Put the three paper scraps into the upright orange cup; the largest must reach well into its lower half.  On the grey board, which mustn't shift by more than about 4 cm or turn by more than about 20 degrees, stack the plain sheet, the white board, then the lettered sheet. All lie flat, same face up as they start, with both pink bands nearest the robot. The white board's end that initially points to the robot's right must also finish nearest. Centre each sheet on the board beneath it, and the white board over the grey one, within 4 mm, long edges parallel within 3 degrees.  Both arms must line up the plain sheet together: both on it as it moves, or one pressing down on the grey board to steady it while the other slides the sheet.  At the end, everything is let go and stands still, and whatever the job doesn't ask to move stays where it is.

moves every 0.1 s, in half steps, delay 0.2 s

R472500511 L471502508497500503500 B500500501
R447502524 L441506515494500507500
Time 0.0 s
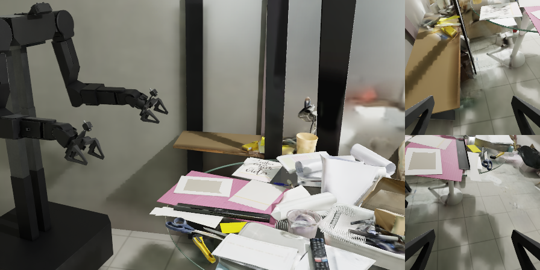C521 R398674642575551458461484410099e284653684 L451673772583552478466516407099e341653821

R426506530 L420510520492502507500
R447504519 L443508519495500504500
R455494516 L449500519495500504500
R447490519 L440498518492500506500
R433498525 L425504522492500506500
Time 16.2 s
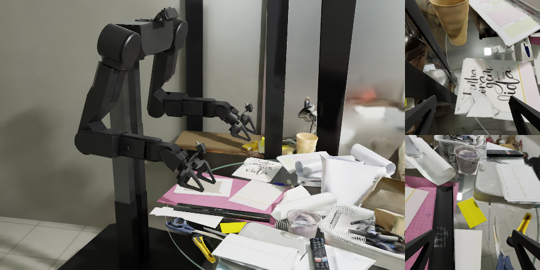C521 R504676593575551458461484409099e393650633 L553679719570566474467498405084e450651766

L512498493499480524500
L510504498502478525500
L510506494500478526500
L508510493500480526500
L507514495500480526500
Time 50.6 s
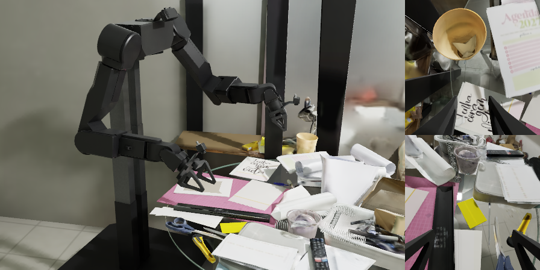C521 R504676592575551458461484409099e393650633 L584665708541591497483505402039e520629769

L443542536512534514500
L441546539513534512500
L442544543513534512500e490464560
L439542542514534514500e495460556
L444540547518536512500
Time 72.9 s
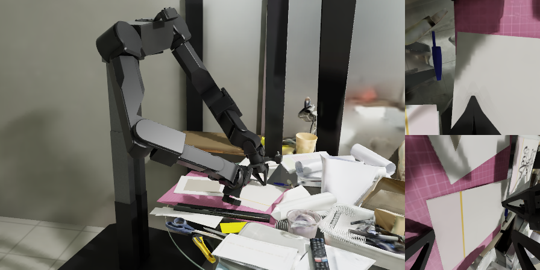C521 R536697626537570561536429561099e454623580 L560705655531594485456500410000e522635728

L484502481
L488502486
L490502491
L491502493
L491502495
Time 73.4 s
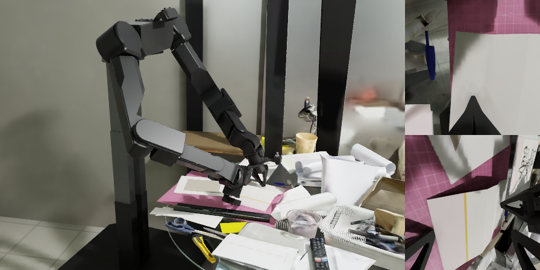C521 R536697626537570561536429561099e454623580 L558705653531594484456500410000e521635727

L494502496
L494502496
L495502498
R500496500506502498500 L495502498
R502490499510502494500 L495502498
R498480496523502488500 L495502498
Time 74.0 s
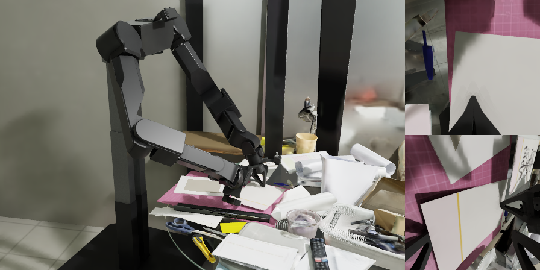C521 R536697626537570561535428560099e453623580 L558705653531594484456499410000e521635726

R495476489532502483500 L495502498
R500476474531506481500 L495502498
R501476471530506483500 L496502500
R505480481526506485500 L496502500
R509482490524506486500 L496502500
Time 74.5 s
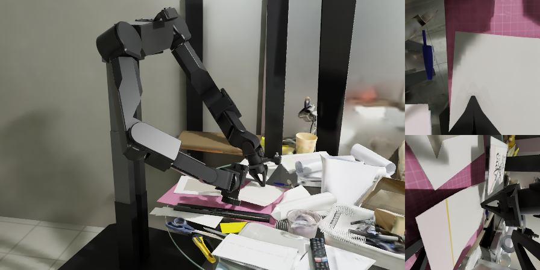C521 R535692627544549576524413542099e450626582 L558705652531594484455499410000e521635726

R507488497516504491500 L496502500
R507498491506504498500 L496502500
R506494489 L496502500
R510490492 L496502500
R509486496 L496502500
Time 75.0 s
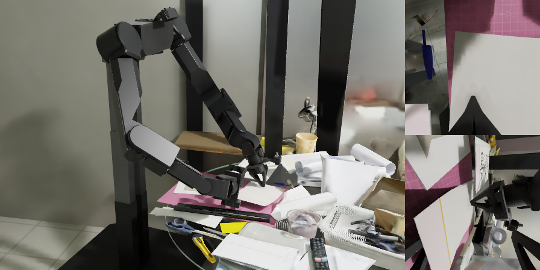C521 R535691626548535580518406530099e449629584 L558705652531594484455499410000e521635726

R509488494 L496502500
R507490497 L496502500
R506492498 L496502500
R504494498 L496502500
R502496499 L496502500
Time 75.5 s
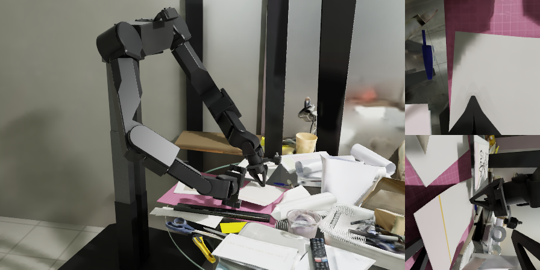C521 R535690625549534580518406529099e449629584 L558705652531594484455499410000e521635726

L496502500
R502498499500500500495 L496502500
R502498499500500500495 L496502500
R500498500500500500492 L496502500
R502498499500500500492 L496502500
R502498499500500500492 L496502500
R502498499500500500492 L496502500
R502498499500500500492 L496502500
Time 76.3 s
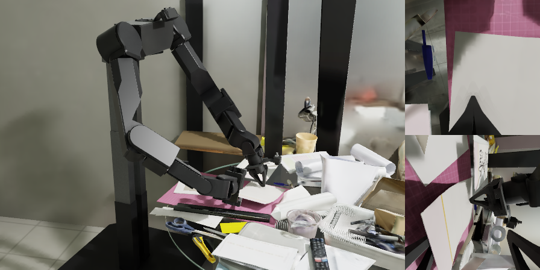C521 R535690625549534580518406529085e449629584 L558705652531594484455499411000e521635726

R502498499500500500492 L496502500
R500498500500500500492 L496502500
R502498499500500500492 L496502500
R500498500500500500492 L496502500
R500498500499500498492 L496502500
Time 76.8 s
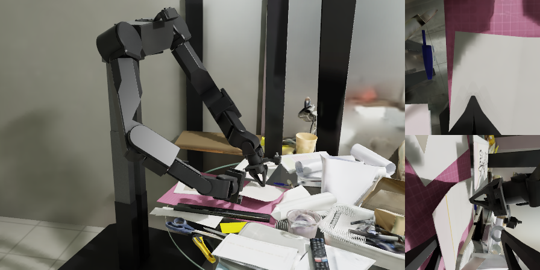C521 R535690625549534580518406529068e449629584 L558705652531594484455499411000e521635726

R500498500500500500492 L496502500
R499500498498500501492 L496502500
R499500498500500500492 L496502500
R498500501500498500492
R499502498498500501492 L496502500
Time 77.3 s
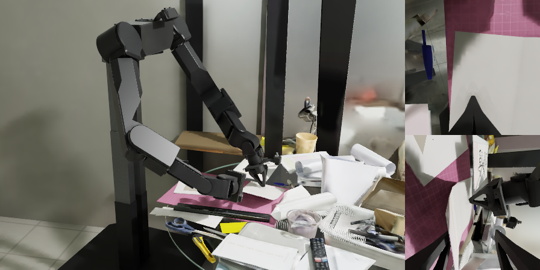C521 R536690626549534580518406529052e449629584 L558705652531594484455499411000e521635726

R498502496498500501492
R499500498500500500492
R501500502500500500492
R500502500500500500492 L496502500
R499500498500500500492
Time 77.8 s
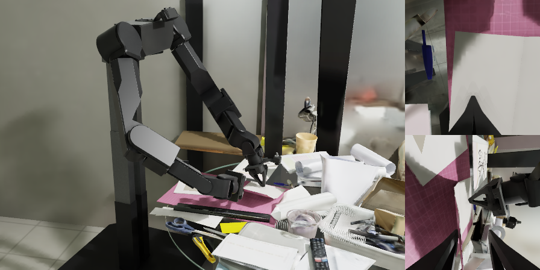C521 R536690626549534580518406529035e449629584 L558705652531594484455499411000e521635726

R499502498500500500492 L496502500
R500500500500500500492 L496502500
R500500500500500500492 L496502500
R499500498500500500492
R500502500500500500492
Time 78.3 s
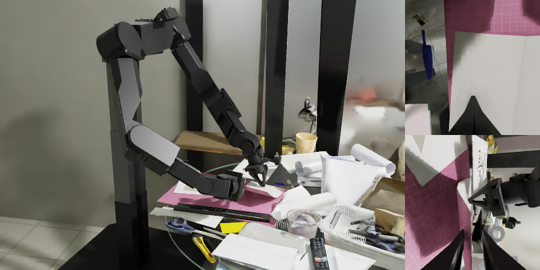C521 R536689626549534580517406529019e449629584 L558705652531594484455499411000e521635726

R500502500500500500494
R499502498500500500495
R500500500500500500495
R500500500500500500495
hold
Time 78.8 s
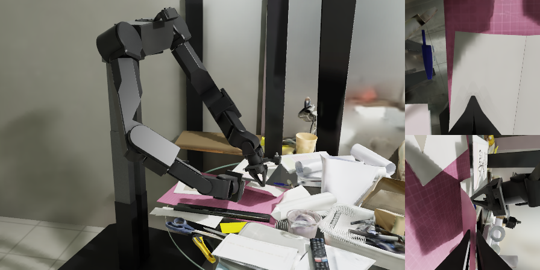C521 R536690625549534580517406529002e449629584 L558705652531594484455499411000e521635726

hold
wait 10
L496496502
L496490500
L497460499
L502432499
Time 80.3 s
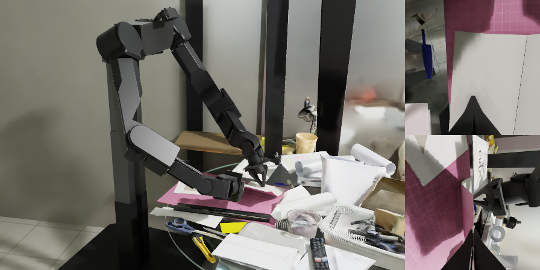C521 R535690626549534581517406529001e449629584 L557705653530594485456500410000e521635727

L515428494494504491500
R498486501506500498500 L525424514494502491500
R499474503510500494500 L524416531497500493500
R496470502510500494500 L523410530495502489500
R493468505512500493500 L517410530495502489500
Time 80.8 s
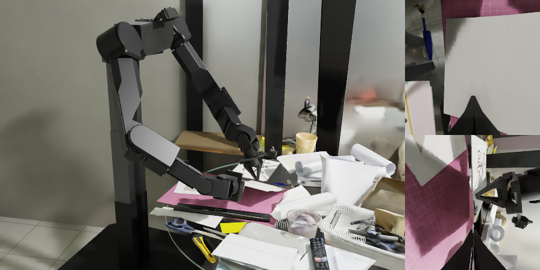C521 R536687625550530581516405526001e449629584 L552695655525596486455499411000e523633731

R488468507514498492500 L509410533496502491500
R483476500511500495500 L511416532494504491500
R477480501511502495500 L513432549494502491500e519478562
R471478503510502494500 L510444563496500491500
R470482506510500494500 L503458566497500493500
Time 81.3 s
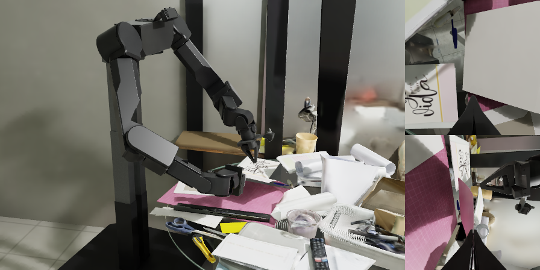C521 R536680627551519584510402517001e447630584 L550682663527595486454499411000e527630741

R472486505507506497500 L497474572498500494500
R476490503504512498500 L490484575
R468490506502510499500 L492488577
R466492507502510499500 L497484579498500494500
R466490512501510497500 L497482577496500495500
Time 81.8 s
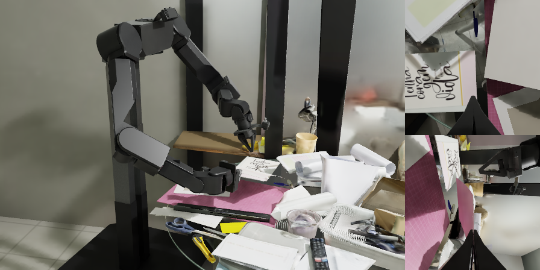C521 R532676628559512580507401510001e439631583 L547678680528595485454500411000e526627758

R468492511502510499500 L496484575
R462494513502510499500 L494486576
R461494511501510497500 L494482576
R461494511502508499500 L493484574498498494500
R465496510502508499500 L494484571
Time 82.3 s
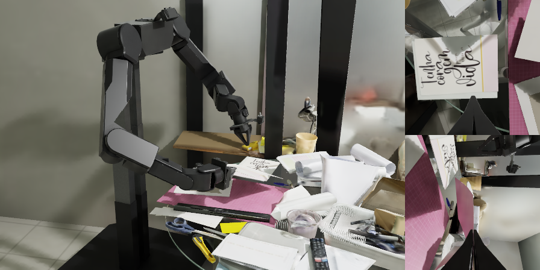C521 R527675630567510573506400508000e431631582 L545678695529594484453500412000e522625773

R470492510501508497500 L495484558
R471496509502506499500 L499482550
R473496509502504499500 L503482544
R480496504500504500500 L502484536
R481496501 L504484526
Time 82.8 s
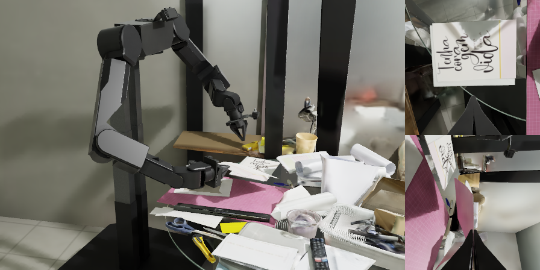C521 R522674632573507567506400505000e423632583 L542678709530594484454500411000e516621787

R479496502500504500500 L507484517
R477498503500506500500 L508484510
R471500508500504500500 L509484507
R473498507500506500500 L509484507
R476496505500506500500 L509484507
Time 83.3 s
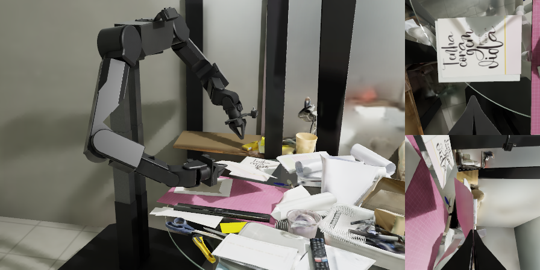C521 R519674633577507564505400504000e420632583 L541678712530594484454500411000e514619790

R477496507 L507488506
R484496502 L505492502
R488498498 L504496500
R490500497 L504496500
R491500499 L503496501
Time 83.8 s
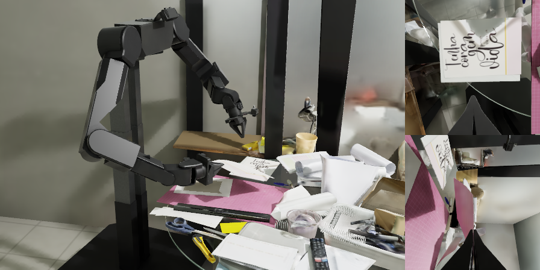C521 R517673634579506561505400504000e417632583 L542676712531594484454500411000e514618791

R491500499 L503498501
R489500500
R491500499
R496500500
hold
hold
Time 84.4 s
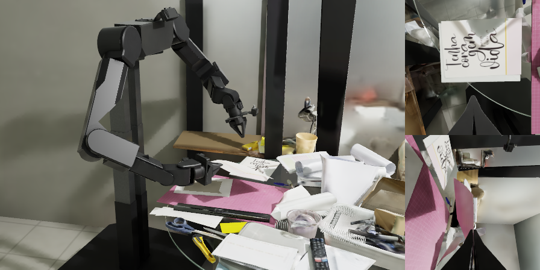C521 R516673634578507562505400504000e415632583 L542676713531594484454500411000e514618791

B497501500
B493503500
B489505500
B486507500
B484508500
B484509500
B487507500
B491505500
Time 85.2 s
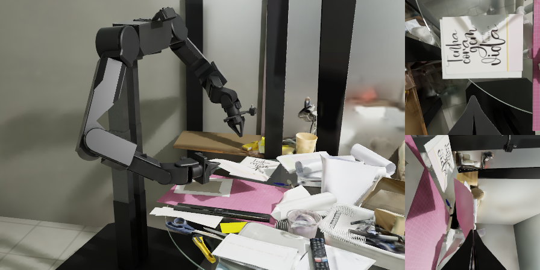C521 R513673636578507562505400504000e413632585 L539676715531594484454500411000e512618793

B495503500
hold
hold
hold
R480508521502518499500 L495496487486498508540
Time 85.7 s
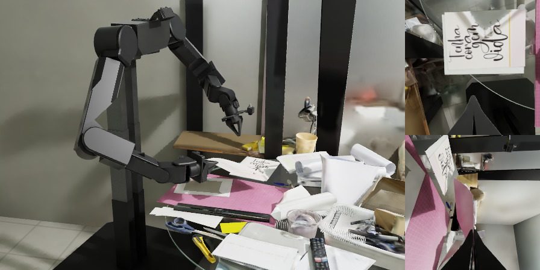C521 R512673638578507562505400504000e410632588 L538676717531594484454500411000e510618796

R462516539500534500500 L492492475474494517540
R457514548505518502500 L493496488485494510540
R465508557509518501500 L487498484483496511540
R475504549503532497500 L482496471474496517538
R472504548508520499500 L486498482482494514524
R464512556509518501500 L488498477481494512509
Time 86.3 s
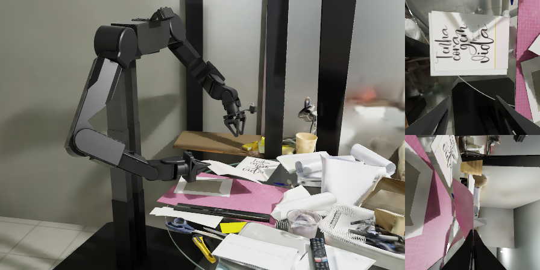C521 R505676642593507537505400507000e401635595 L537674713521592467459478411072e506619798

R472510542502532499500 L480498463473494518500
R458518556506536500500 L476502458468494522500
R451528561509536501500 L479506459469492524500
R455544542507532506500 L485512467474490521500
R456562524503528512500 L485514467479492517500
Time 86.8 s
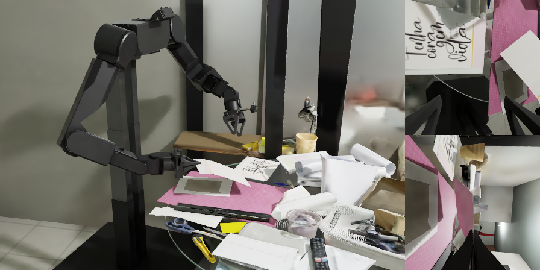C521 R494680654599506513505400502000e391641610 L534671705511585448468454418080e500623799

R455568516501526513500 L482514471481494516500
R455572516503526514500 L478518462479494517500
R456574518503526514500 L476524458477494518500
R458572513501524513500 L475526454479494517500
R470558512500512511500 L473534449478492520500e457552459
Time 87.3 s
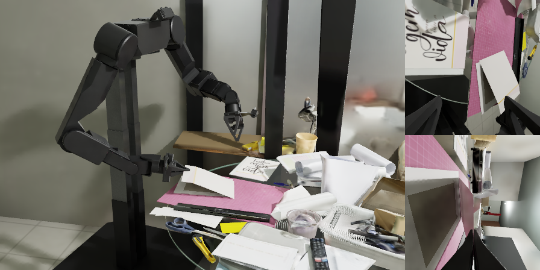C521 R484693658599513489512401498000e385645624 L532672697504574433478435427080e494630796

R480544510500504506500 L467536436472492522500e454556450
R491524506 L471534451480494519500
R498522505 L472536457482496520500
R502514506 L476536451476492521500
R502512506 L467550440483492518500
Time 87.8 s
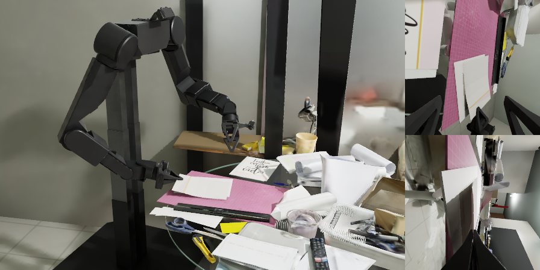C521 R478701659597517484516401497000e384646631 L527677686499560420489420440080e486639787

R505506507 L455558436493498514500
R509502505 L462550444497500508500
R509502505 L472534462
R509502505 L476526467
R509502505 L478524468
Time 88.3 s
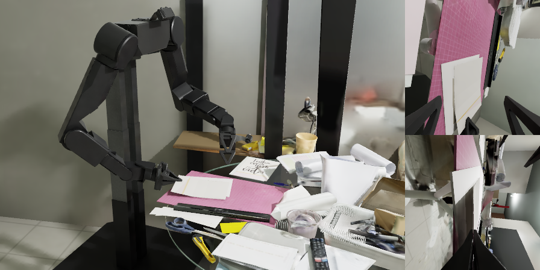C521 R478702659597517484517402498000e384647631 L523686675498553415498415447080e482645780

R508500503 L475528465
L475522465
L480518472
L484516476
L484514476
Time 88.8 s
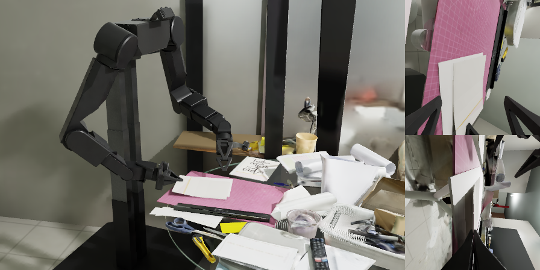C521 R479703660597517484517401497000e385647632 L520691671498553415498415447080e481647776

L486512476
L485510474
L485508474e489512474
L488504477
L490498480
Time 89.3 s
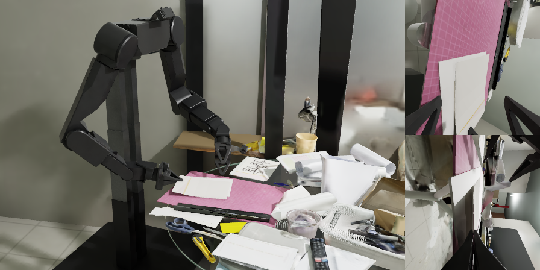C521 R479703660597517484517401497000e385647632 L518695669498554416498416446080e480648773

L495498489
L496500491
L494500491
L494500491
L496500491
L497500493
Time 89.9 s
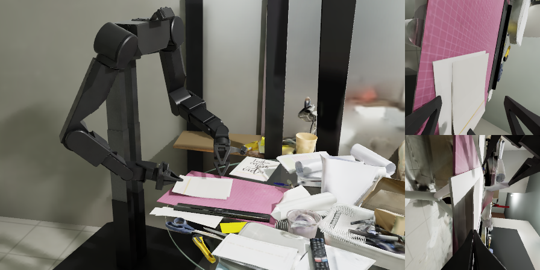C521 R479703660597517484517401497000e385647632 L517694667497553415498415447080e479649772

hold
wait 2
L499502498
L499504498
L499506498
L499508498
